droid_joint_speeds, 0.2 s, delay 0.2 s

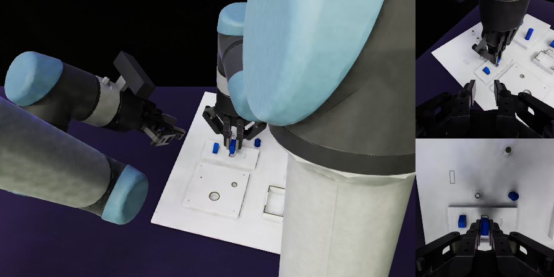R joints -173 -73 119 -136 -90 22, 477 -60 52, 0 0 -100, -26 -96 -1, 11. L joints -208 -81 143 -192 -112 24, 440 62 136, 35 -62 -71, -87 -49 0, 28. Camera -115 -3 713, 67 0 -74, -1 -100 0

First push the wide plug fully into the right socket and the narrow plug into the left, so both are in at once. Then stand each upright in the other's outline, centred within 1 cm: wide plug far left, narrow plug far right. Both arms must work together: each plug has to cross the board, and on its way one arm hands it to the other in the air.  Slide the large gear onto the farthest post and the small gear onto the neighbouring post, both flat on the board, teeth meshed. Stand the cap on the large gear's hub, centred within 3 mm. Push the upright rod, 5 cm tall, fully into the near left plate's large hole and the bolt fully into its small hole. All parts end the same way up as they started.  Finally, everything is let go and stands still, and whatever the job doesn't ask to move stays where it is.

[0.00, 0.00, 0.01, -0.01, 0.00, 0.00, 0.99, 0.00, 0.00, 0.00, 0.00, 0.00, 0.00, 0.67]
